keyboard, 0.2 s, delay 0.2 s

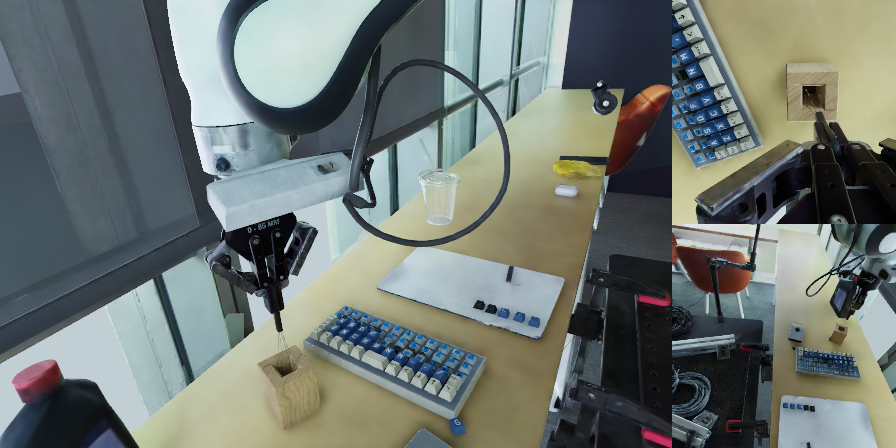R -101 277 409, 0 100 0, -85 1 -53, 8. Camera 450, -4 41 91, 100 9 0

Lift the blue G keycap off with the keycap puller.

> f4 x8
